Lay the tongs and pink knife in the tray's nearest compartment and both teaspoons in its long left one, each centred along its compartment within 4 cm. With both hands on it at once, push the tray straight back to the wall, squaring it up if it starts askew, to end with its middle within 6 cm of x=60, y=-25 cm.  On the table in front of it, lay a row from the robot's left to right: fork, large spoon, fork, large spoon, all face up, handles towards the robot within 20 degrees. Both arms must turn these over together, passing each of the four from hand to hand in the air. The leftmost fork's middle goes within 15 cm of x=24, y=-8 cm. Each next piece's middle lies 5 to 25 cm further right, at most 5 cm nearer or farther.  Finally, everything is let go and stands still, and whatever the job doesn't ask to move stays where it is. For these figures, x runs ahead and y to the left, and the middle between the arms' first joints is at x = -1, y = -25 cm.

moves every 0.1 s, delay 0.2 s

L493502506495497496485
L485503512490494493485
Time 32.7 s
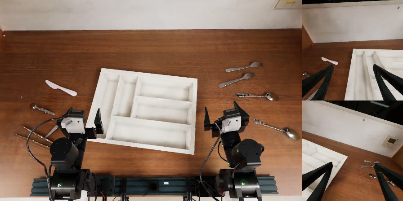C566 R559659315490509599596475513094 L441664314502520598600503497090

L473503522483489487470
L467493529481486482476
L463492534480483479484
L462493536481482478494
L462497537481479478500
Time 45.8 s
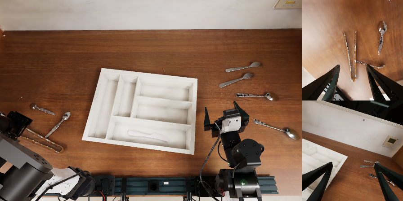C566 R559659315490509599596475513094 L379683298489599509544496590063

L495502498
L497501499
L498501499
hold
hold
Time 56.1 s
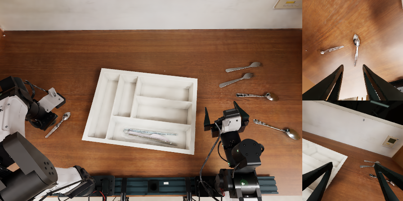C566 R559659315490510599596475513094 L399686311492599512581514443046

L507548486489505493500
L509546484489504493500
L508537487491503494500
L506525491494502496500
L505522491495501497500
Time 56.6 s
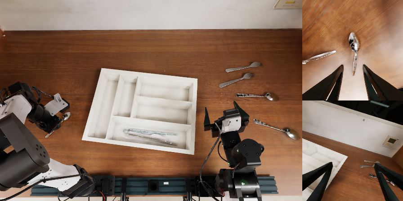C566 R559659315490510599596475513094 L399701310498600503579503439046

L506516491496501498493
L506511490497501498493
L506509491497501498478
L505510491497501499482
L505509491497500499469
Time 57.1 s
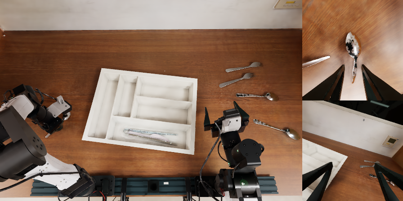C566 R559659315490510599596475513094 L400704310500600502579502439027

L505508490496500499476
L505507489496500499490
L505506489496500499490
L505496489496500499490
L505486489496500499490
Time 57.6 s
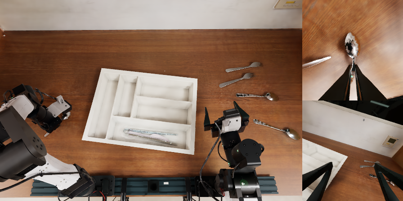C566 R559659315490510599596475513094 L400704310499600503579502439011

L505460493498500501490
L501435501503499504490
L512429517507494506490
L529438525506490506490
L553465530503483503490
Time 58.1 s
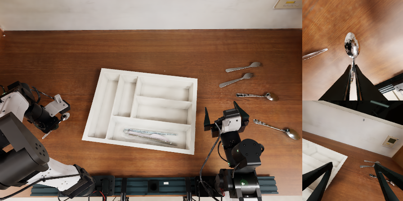C566 R559659315490510599596475513094 L402689308502600500580499439011

L565483533501476501490
L570493533500470501490
L571496533499467501490
L569503531498466500490
L567506530497466501490
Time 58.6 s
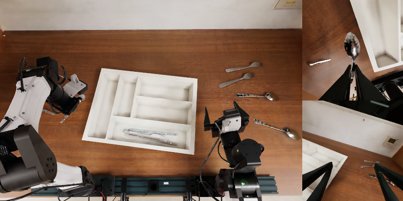C566 R559659315490510599596475513094 L430680322501600502588500453011

L552505522498470501490
L538503516499475502490
L519500507499482502490
L508499503499488502490
L503498500500493502490
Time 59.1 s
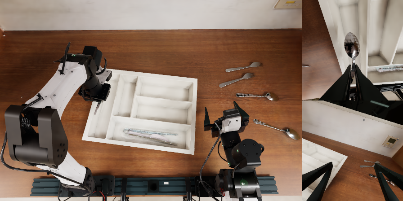C566 R559659315490510599596475513094 L451683331501600499598499482011

L502498499500497502490
L502498498
L502499498
hold
hold
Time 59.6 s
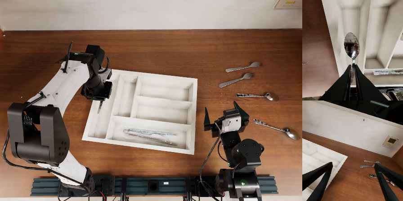C566 R559659315490510599596475513094 L451683331501600499599499485011

L498499500
L498499500
hold
hold
hold
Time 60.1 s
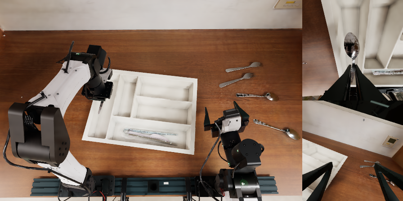C566 R559659315490510599596475513094 L452683331500600499599500486011

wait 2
L501507501
L501514501
L502532499
L501550495497500500490
L501553489494500501490
L500545487493500501490
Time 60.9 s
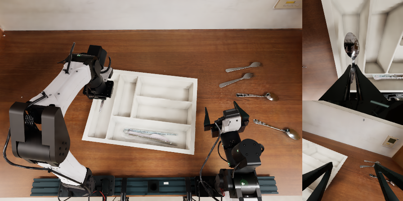C566 R559659315490510599596475513094 L452691334500600504599500486011

L500533489495499500490
L499528490496499500490
L499522489496499500514
L499517489496499500514
L499513490496499500511
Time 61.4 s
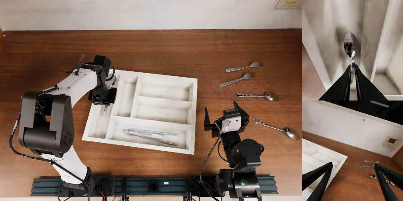C566 R559659315490510599596475513094 L452700333500600502599500486013

L499512490496500500500
L499503490496500500500
L499493490497500500500
L496469492498498500500
L494445498501496500500
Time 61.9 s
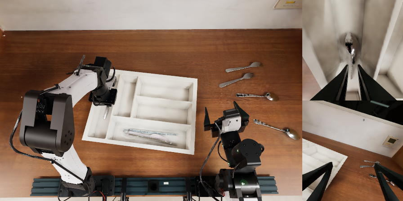C566 R559659315490510599596475513094 L452700331500600499599500486023

L471440507508482499521
L448449510512470500521
L427469501510458500512
L424480496508455500500
L424486493507454500500
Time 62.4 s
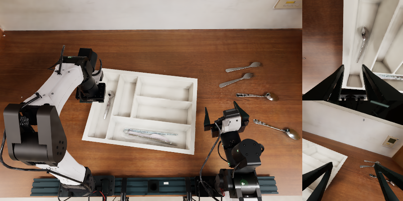C566 R559659315490510599596475513094 L435684330499600501598501517045

L424490491507453500500
L423494493508453500500
L422496495509453501500
L425501496509454501500
L427508495507455500500
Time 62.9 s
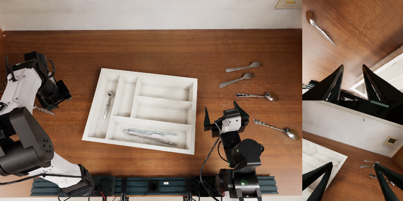C566 R559659315490510599596475513094 L405682327496600507573498568046

L444510495505464499500
L459507497504473499500
L478502500503484499500
L487500502503491500500
L492499502502495500500
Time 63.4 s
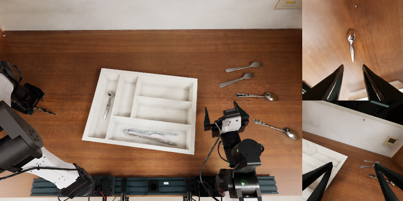C566 R559659315490510599596475513094 L384685326492599509537494593046

L494499502502497500500
L494500501501497500500
L494499501
L495500501
L497500500
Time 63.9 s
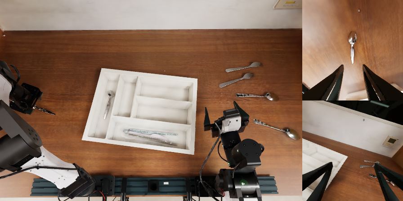C566 R559659315490510599596475513094 L383685326491599510534494594046

hold
hold
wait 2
L501510500499501498500
L503520500497501497500
L506537498493502494500
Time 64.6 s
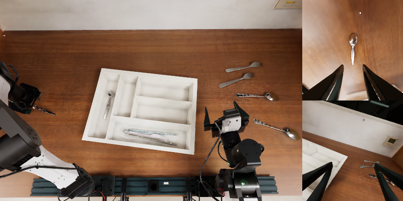C566 R559659315490510599596475513094 L382685326491599510533493594046

L510548496491503492500
L510545495491503493500
L511536494493503494500
L510526495495503496500
L510523495495503496500
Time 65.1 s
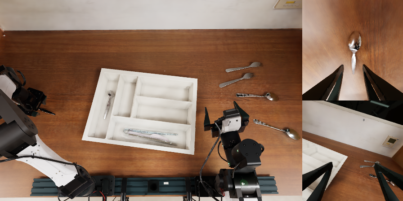C566 R559659315490510599596475513094 L382701327497600502533499595046

L511518494496503496494
L510513494497503497493
L511511495497503497479
L511512495497503497482
L512511495497503496469
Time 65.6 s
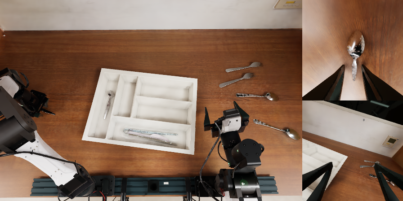C566 R559659315490510599596475513094 L382704327497600500533500595031

L512510495498503496476
L512509496498503496490
L513508495498503496490
L513499496498503497490
L512489495499503497490
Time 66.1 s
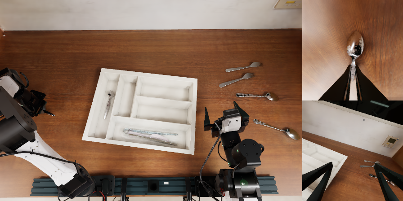C566 R559659315490510599596475513094 L381704327497600500533501595011

L513465496501503499490
L512441499503504501490
L522428507507514504490
L531426513509523506490
L557451512506537503490
L572474511503546501490
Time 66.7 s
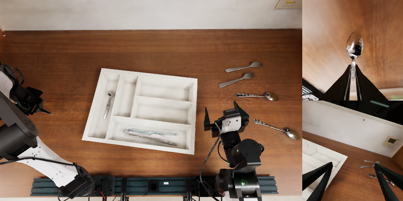C566 R559659315490510599596475513094 L390684326498600501544500590011

L582491505499551500490
L586499499496553499490
L584500497496553500490
L582500496497553500490
L578501495498552500490
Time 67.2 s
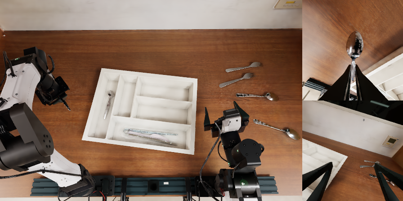C566 R559659315490510599596475513094 L422681330499600502589500545011

L575503494497551500490
L558502492498541500490
L542502492498531501490
L522502491497519501490
L509502491497511501490
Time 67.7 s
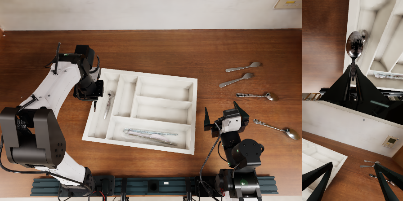C566 R559659315490510599596475513094 L447682331500600501600500494011

L504502492498507501490
L504502493498505500490
L504502492497505500490
L504502492497504501490
L503502494498504501490
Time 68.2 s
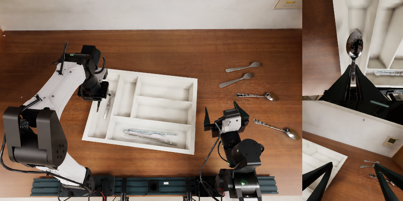C566 R559659315490510599596475513094 L448682330500600501599500489011

L502502495
L500502496
L500502496
L500501497
L500501498
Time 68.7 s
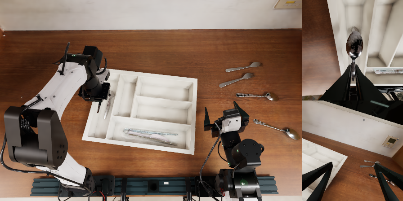C566 R559659315490510599596475513094 L449682329500600500599500486011

hold
hold
hold
R498501500497499501487 L500512500
R496501499495499502487 L501524501
R491503499488498506460 L501537501
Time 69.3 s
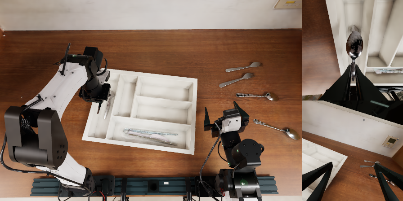C566 R559659315490510599596475513088 L449684328500600499599500486011

R486497498485497509465 L501544501
R482496497478497512460 L500540498
R480497496474498514462 L500531497
R479498496472500514465 L500517500500499500514
R478500495471502514483 L500509501500499500514
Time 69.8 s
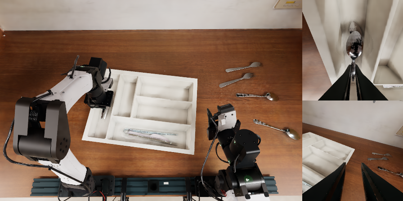C566 R552665313481539590596490525018 L450698328500600499599500485011

R478503494469504511500 L500506501499499500511
R477504493469505510500 L500505502
R477506491469507506500 L500497502
R477508490469508504500 L500487503
R478511489470510500500 L502464502501499500495
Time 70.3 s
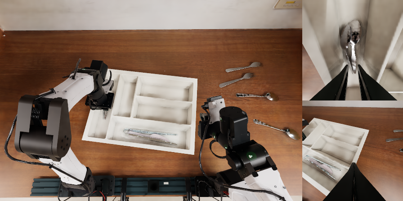C566 R542671309474575561596514524000 L450700328500600499599500485023

R479513488470512497500 L504443506504498500495
R480516486471513492500 L519445494508496499478
R480517487473513489500 L533457479510493499480
R482517488478513488500 L541479461507491499500
R485516490482512488500 L540497450502488499500
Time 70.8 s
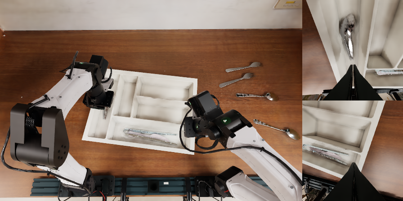C566 R534681300487598517599512508000 L455685322499600498599501484000

R489509494488510491500 L529504461501488500500
R492505497492508493500 L520504475502488499500
R495500501497505497500 L510500491503489499500
R496498502500503499500 L504497497503492499500
R497497502 L502496502503494499500
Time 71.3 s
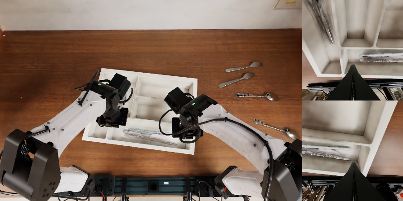C566 R530687297500600497600500496000 L466687305498600496600502491000

R497497502 L501496503503496499500
R497497502 L501496503503497499500
R497497502 L501496503503497499500
R498497502 L501496502502498499500
R500498502 L500498501
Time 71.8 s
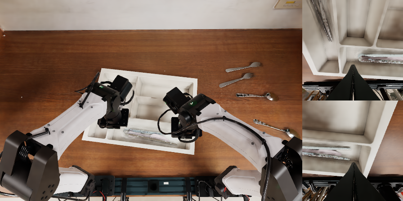C566 R529686297499600498600500495000 L467687305498600498600501494000

hold
hold
hold
hold
R502511500 L501511500
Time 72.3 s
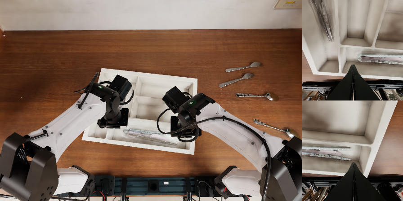C566 R529686297500600498600500495000 L467686305499600499600501495000

R503523500 L503522500
R506534501 L503531501
R512541499497500497500 L503536503497500501500
R513529506497499497500 L501528507495500502500
R513517511497499497500 L500516510495500502500
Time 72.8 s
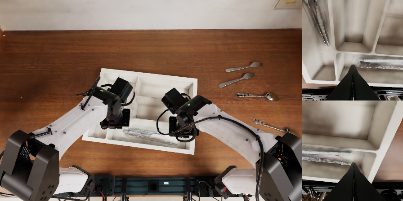C566 R528693299499600500600501494000 L469693308501600503600499495000

R513508526498497499500 L503507521497499501500
R510503542500495500500 L507501535
R507500553502494501500 L506500541500497500500
R507499556502492501500 L504500542499497500500
R507500555501492501500 L503501544499497500500
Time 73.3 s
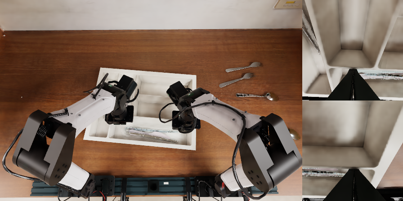C566 R533697313501600497600499493000 L471697317499600499600501498000

R506500556501492501500 L502501547
R504501557500494500500 L499503554
R502502558500495500500 L497503560
R501503560501496501500 L495504565
R502503560501497501500 L495505566
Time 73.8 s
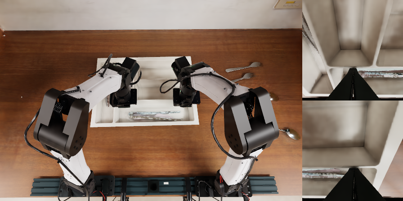C566 R534697338501600497600499498000 L473696336499600498600501502000

R502503560 L494506566
R502503560 L494507566
R501503561503497502500 L494507566504502499500
R501504561507498503500 L494508566508501498500
R502504556510498503500 L493509560510501498500
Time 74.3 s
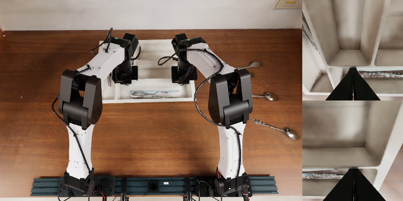C566 R533697361501600498600499499000 L474696360500600500600500502000

R503504550511498503500 L492509553511502498500
R504504538510498503500 L492510541509502499500
R505504530508498502500 L492510534508502499500
R505504525507498502500 L492510529507501499500
R504504524506498502500 L492510527506501500500
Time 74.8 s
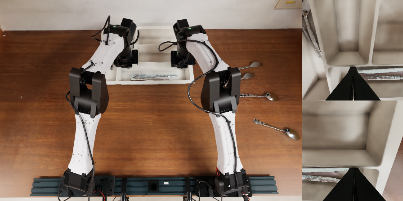C566 R533697381497599514600503500000 L474696381504599516600496501000

R505505517504499501500 L491510519503501500500
R505505510 L492511512
R505501497 L492507501
R506497489 L492504493
R508472485502500501514 L493479488502500499514
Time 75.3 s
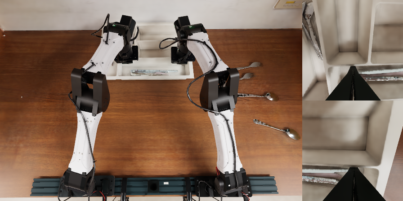C566 R533698385496598517600504500000 L475696384505598519600495501000

R509438486503501502507 L494445485504500497506
R530429490505513503535 L502426480514494482525
R551437494507525505530 L511427471520489467521
R573460490504536505523 L515445455517488455523
R583481484499542505508 L520463446512490449512
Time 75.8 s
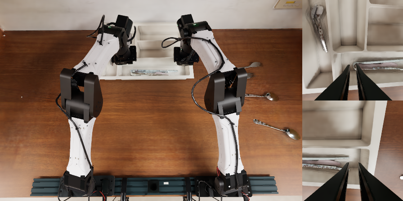C566 R539685378497598517600505492038 L475682378516593534598482502028

R581495481498543505500 L524477441507497447506
R577498481498544506500 L528481439504503446500
R576497481500544506500 L529478439502510448500
R576496482501544505500 L529477437501516450500
R574498481501543505500 L528478436499523456500
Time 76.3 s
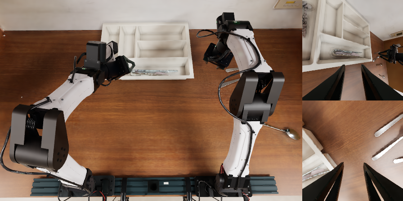C566 R573684370501599513579507440045 L481669358563554556567426497039

R571500481502541505500 L526482434497528461500
R554500485502533504500 L525484434497533468500
R538498488502525504500 L523487433496536473500
R519497493502515503500 L518497442492533481500
R506497496502507502500 L514509452487529488500
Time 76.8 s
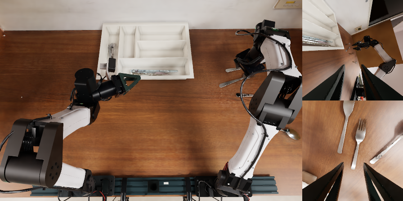C566 R601686363504599511539509408045 L491655335595503532515407466039

R501496498502503502500 L509512469486520494500
R499497498 L505512482487513498500
R499496498 L503511490490508500500
R499497498 L502509493494505500500
R499496498 L502509495496504501500
